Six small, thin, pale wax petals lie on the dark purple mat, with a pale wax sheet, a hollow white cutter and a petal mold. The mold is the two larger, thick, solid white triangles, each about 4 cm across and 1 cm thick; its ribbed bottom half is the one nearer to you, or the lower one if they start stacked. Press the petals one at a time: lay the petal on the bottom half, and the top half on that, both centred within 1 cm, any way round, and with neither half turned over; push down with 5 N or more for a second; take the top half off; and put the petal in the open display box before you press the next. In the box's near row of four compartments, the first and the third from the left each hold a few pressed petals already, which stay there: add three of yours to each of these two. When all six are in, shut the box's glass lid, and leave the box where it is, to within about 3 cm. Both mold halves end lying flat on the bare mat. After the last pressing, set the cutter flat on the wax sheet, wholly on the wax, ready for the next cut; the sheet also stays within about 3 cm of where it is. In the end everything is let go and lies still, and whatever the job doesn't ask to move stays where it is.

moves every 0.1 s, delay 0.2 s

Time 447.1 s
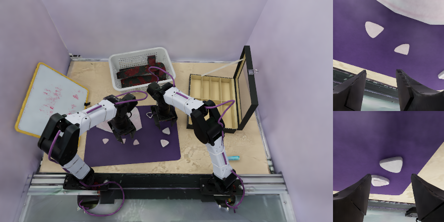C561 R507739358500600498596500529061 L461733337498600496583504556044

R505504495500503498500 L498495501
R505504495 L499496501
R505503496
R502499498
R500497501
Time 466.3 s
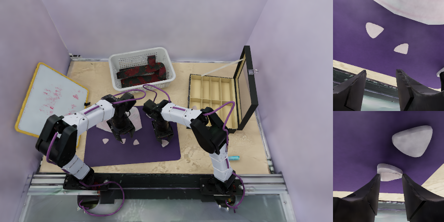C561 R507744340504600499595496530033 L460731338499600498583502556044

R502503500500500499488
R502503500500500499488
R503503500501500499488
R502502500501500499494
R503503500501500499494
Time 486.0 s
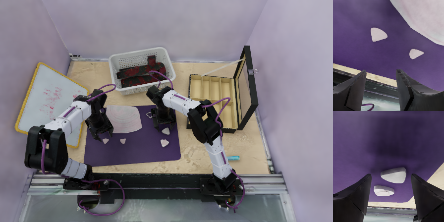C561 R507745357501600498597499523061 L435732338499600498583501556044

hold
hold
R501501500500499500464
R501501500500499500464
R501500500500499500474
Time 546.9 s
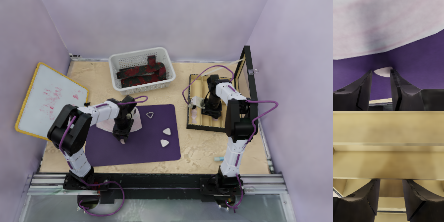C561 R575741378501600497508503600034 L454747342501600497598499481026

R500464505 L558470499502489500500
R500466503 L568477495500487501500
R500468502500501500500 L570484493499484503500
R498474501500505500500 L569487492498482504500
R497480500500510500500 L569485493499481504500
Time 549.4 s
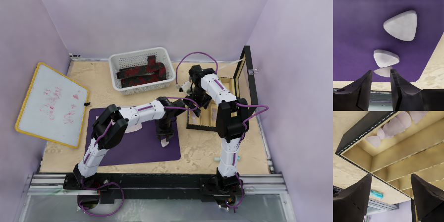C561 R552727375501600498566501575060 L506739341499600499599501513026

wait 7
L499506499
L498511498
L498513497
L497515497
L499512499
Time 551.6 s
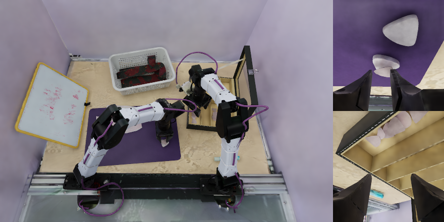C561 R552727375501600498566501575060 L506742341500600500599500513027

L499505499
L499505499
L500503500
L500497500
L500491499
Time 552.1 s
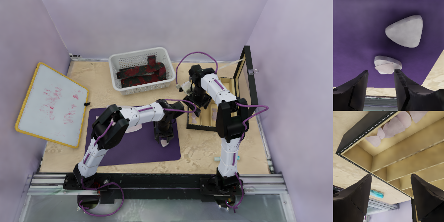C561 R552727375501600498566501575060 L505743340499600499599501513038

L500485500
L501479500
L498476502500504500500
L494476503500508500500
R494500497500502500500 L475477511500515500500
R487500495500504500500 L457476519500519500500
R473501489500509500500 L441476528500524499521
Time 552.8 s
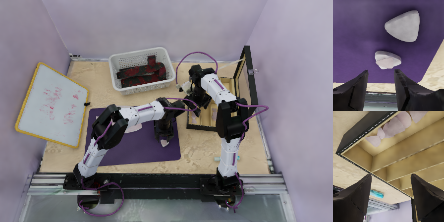C561 R552727375501600498566501575060 L505740340498600499600502510038

R460501484500514500500 L428477534500526499521
R448501478500520500500 L426480534501529499515
R442501474500524500500 L427484531501532499500
R439504472500528500500 L429486530501533498500
R438508473500530500500 L430487533501533498500
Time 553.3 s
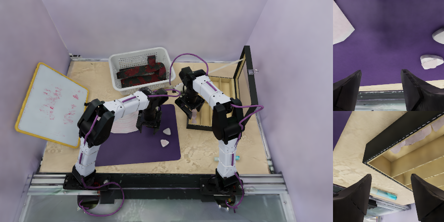C561 R540727370501600498572501569060 L483736350498600497599502486059

R441514475500531500500 L435487532502531498500
R443519479501532500500 L440488530502529498500
R451524484501531500500 L459489519502525498500
R457527488502529501500 L474490513502521498500
R471524494502524501500 L488491506502515498500
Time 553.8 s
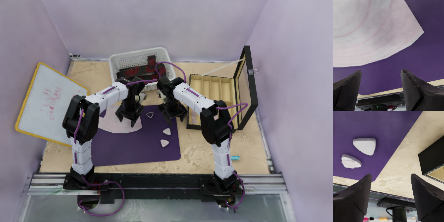C561 R518732359502600496588500547060 L458734361498600496590500457059

R482519498502520501500 L494491503502510498500
R492513499501514501500 L496491502502505498500
R498510497500509500500 L497491502502503498500
R500509495499506499500 L498491502502501498500
R501507495499504499500 L498491502502501498500
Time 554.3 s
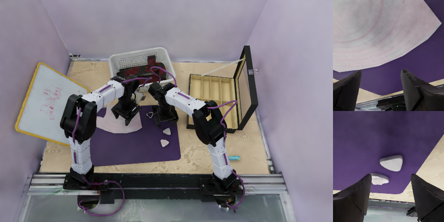C561 R508738357500600499596500527060 L454734363498600496583500444059

R502507494499503499500 L498491502
R502507494499502498500 L499494501
R502505495 L498498500
R500501498
hold
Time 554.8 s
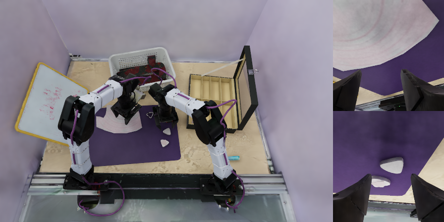C561 R509740357500600498597500524060 L454732363499600499582500443059

hold
hold
hold
hold
hold
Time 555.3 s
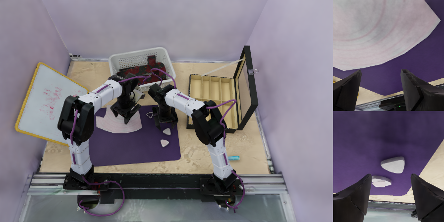C561 R508740356501600498597500523060 L453732364499600499582500443059

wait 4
R500502501
R500505503
R500508503
R499509503
R499509503
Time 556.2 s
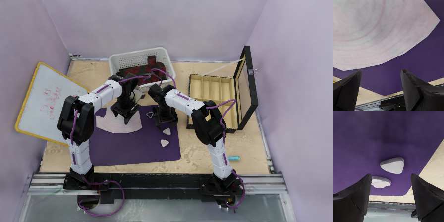C561 R509740356502600498597499523060 L453732363499600499582500443059

R499509503
R500509502
R500510503
R500507503
R499504503
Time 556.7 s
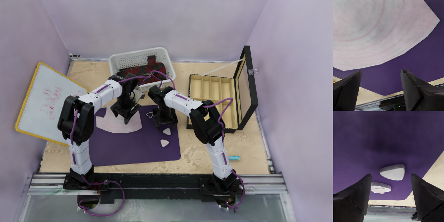C561 R509744356502600498597499523060 L453732363500600499582500443059

R499501503
R499500503
R500500502
R500500502
R500500502
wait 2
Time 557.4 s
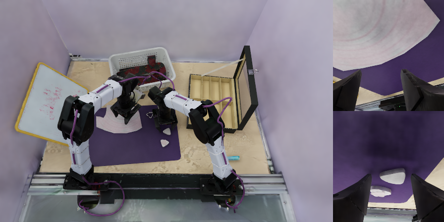C561 R508745356502600498597499523060 L453732363500600499582500443059

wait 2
R500500501500500501465
R500500500500500500465
R500500500499500500474
R499500499499500501488
R500500500499500501488
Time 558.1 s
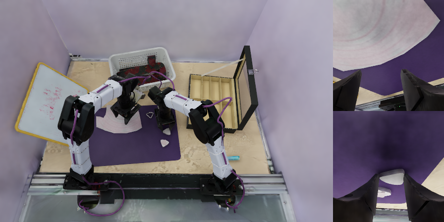C561 R508745357502600499597499523038 L453732363499600499582500443059

R499500499499500501488
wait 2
R499494499
R500488500
R499482500
R499477501
R496472492
R494469484
R492472467502502502490
R489474452503502502490
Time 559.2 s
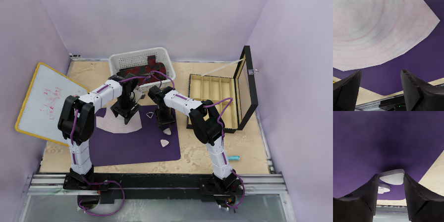C561 R509744356503600497597498524038 L453732363499600499582500443059

R489482453503503502490
R487489466503504503490
R490493486504506504490
R493494497503506504490
R495490502504505504490
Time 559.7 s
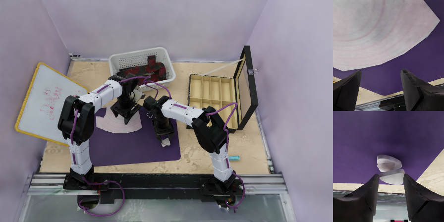C561 R507740340505600496596496527038 L453732363499600499582500443059

R495487504504504504490
R495487502504504504490
R496487502503503503490
R497488502503503503490
R498492502502502502490
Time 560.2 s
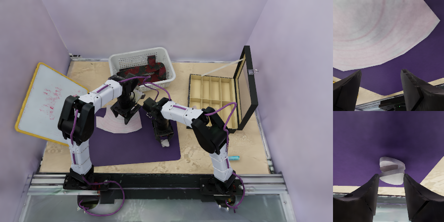C561 R506741339503600497597497523038 L453732363499600499582500443059

R499497500
hold
R501502499
R502502499
R502502499
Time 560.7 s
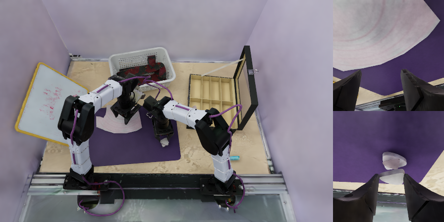C561 R505738340501600500598499521038 L453732363499600499582500443059

R501502499
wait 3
R499506501500497500490
R499511502499495500490
R499514502499496500490
R499516502499496499490
R500515500499497499490
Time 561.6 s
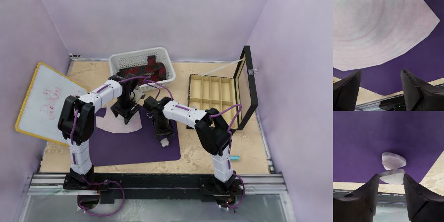C561 R505738340501600500598499522038 L453732363499600499582500443059

R500513499499497498490
R501511500
R500509500
R500509500
R500509500
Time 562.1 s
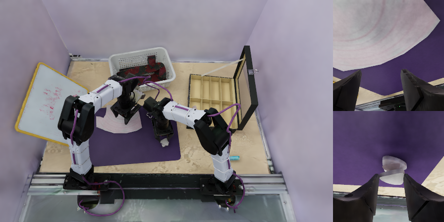C561 R505740340500600500597500523038 L453732363499600499582500443059

R500508500
R500505500
R499505501
R499506501
R499508500
R500511500
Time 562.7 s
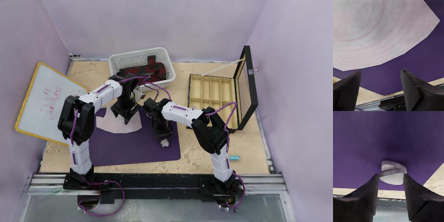C561 R505742340502600499597499525038 L453732363499600499582500443059

R500514500
R500516500
R500516500
R500516500
R500516500
R500515500
R500515500
R500515500
R500515500
R500515500
R500515500
R500515500
R500515500
R500515500
R500515500
R500515500
R500515500
R500515500
R500515500
R500515500
R500515500
R500515500
R500510500
R500505500
R500500500
R500495500
R500489503
R501483506
R503480522
R505479536
R508489545
R513502544
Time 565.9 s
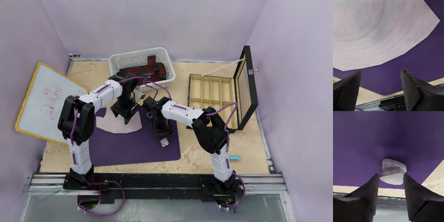C561 R505740343501600499597499526038 L453732363499600499582500443059

R511511527
R507514514
R502509506
R498505505
R498504504
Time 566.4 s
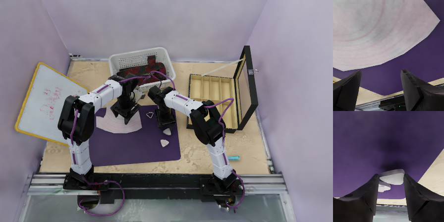C561 R509743355502600498597498524038 L453732363499600499582500443059

R498505503
R500505502
R501505500
R502503500
R502503499
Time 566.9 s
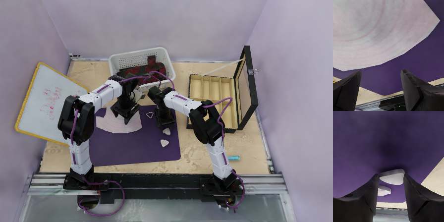C561 R508745357501600499597499525038 L453732363499600499582500443059

R502502499499501500517
R502502499499501500517
R502502499499501500515
hold
hold
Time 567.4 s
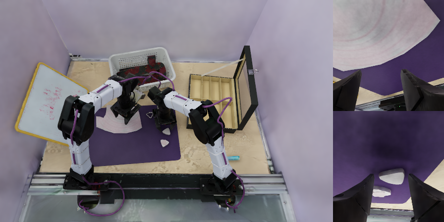C561 R508745357501600499597499525053 L453732363499600499582500443059

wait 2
R500492500
R500485500
R500478500
R499472501
R495467494502503500500
R492464485502506501500
R490471468503508500500
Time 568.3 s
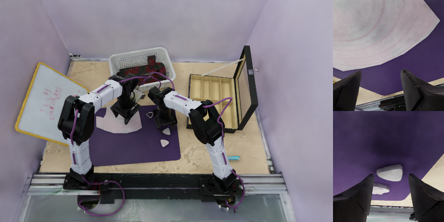C561 R509744355503600497597498525053 L453732363499600499582500443059

R487476455503509501500
R488486456503509501480
R489495470504510501480
R491497489505510502485
R493494500505508503500
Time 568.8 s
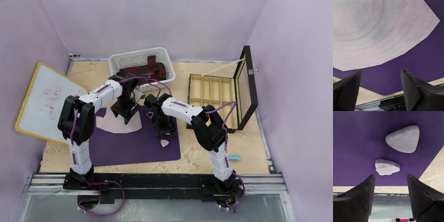C561 R507740341506600494598495520042 L453732363499600499582500443059

R494489505505505503500
R495487506505504503500
R496486505505503503500
R497486505505502503500
R497487505504502502500
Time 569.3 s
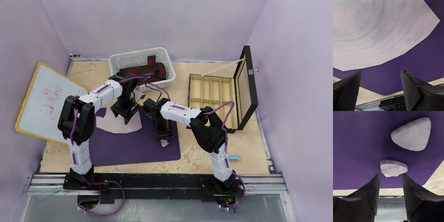C561 R506743339505600495599495514034 L453732363499600499582500443059

R499491503503501501500
R501497502
hold
hold
hold
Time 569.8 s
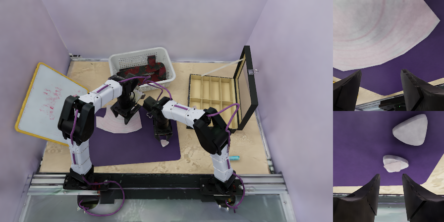C561 R505739340503600499599498512034 L453732363499600499582500443059

hold
R500505499500497500500
R500509499500495500500
R501511499500494499500
R501514498499494499500
R501515498499495499500
R501515497499496499500
R501514497498496499500
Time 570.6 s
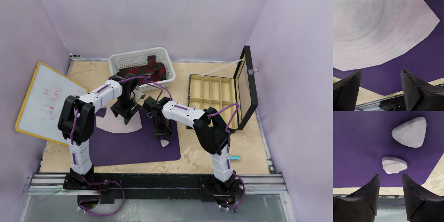C561 R505740341503600500599497514034 L453732363499600499582500443059

R501512497498496499500
R501511497498496499500
R501511497498497498500
R501511496498497498500
R501511496498498498500
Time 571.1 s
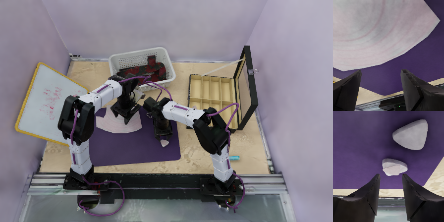C561 R505741341502600500599498515034 L453732363499600499582500443059

R501509496498498499500
R501508497
R500507499
R499506500
R499504500
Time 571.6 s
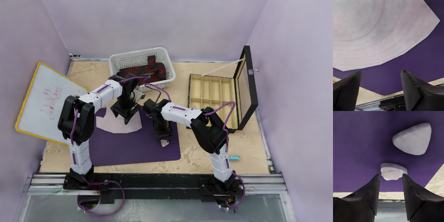C561 R506744340504600499598496517034 L453732363499600499582500443059

R499503500
R499503500
R499503500
R499503500
R499503500
R499502500
R499502500
R499502500500500500494
R499502500500500500494
R498502500500501500488
R498502500500501500488
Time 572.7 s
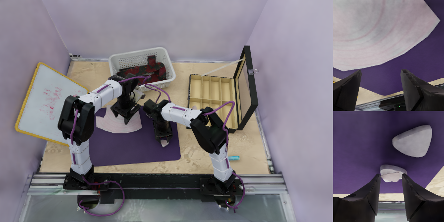C561 R506744340504600499598496518032 L453732363499600499582500443059

R498502500500501501494
R498502500500501500488
R499502500500501500494
R499502500500501500494
R499496500500501500494
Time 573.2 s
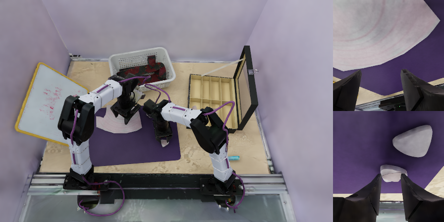C561 R506744340504600499598496518029 L453732363499600499582500443059

R499490500500501500504
R499483500
R499477500
R499470501500497500500
R500462502500493501504
R505454505501486502500
R512448506501480502500
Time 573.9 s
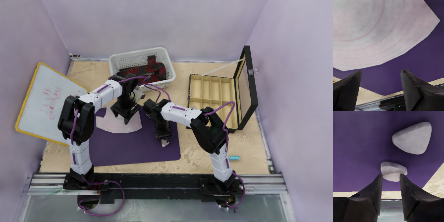C561 R506743340505600498598496519027 L453732363499600499582500443059

R524449510501476502500
R533449515501474503500
R546457521501473503500
R554466524501472503500
R557473522501470503500
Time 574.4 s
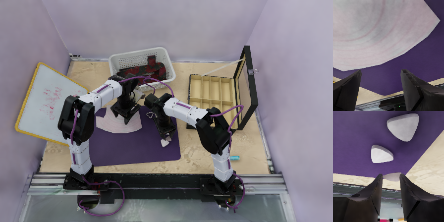C561 R512734342505600498591497542027 L453732363499600499582500443059

R560479518500468502500
R558481519501468502500 L506500502501502500500
R557482521501467502500 L511501504501505500500
R556482522502467503500 L522502510501511500500
R556482523502467503500 L533503516502517500500
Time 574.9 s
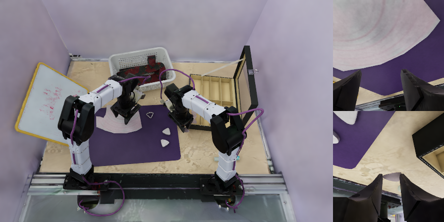C561 R533730352505600497573499568027 L453732363499600499582500443059

R556482523502467503500 L545502520503523499500
R554482523502467503500 L549502520504527499500
R556484523502467503500 L549502520504528500500
R558485523502467503500 L548502521503529500500
R550488520502469504500 L550504522503529501500
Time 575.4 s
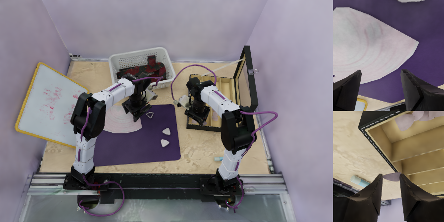C561 R556729361504600496547501588027 L467734370501600501569500427059

R539491517502471504500 L552506523503530501500
R520493511502475503500 L542509517503528501500
R508495507502480503500 L532510511502527501500
R500494502501486503500 L515508504501522502500
R499493500501492503500 L508505504502518501500
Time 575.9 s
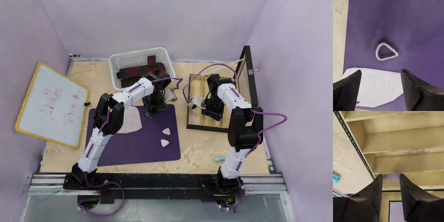C561 R574730369504600497519502598027 L487738379503600504542502409059

R498491499501496503500 L505501504502512501500
R497491498501498503500 L505499503502508500500
R497491497501499503500 L504499501502506500500
R497491497 L505499501502504500500
R498491497 L505499500502504500500
